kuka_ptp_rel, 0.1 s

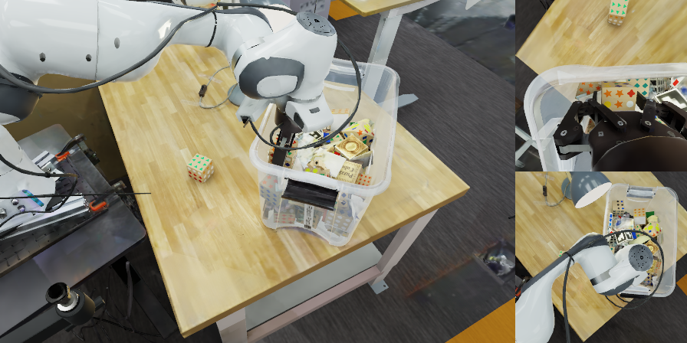R joints -79 48 50 -82 -34 107 35, 512 -458 208, -5 10 -99, 88 48 0, 79. Camera 93 -826 831, 42 46 -78, 74 -68 0

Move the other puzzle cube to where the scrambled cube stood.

PTP_REL {A1 -0.19, A2 -0.78, A3 0.72, A4 0.93, A5 0.50, A6 -1.64, A7 -0.29}
GRIP(77.7)
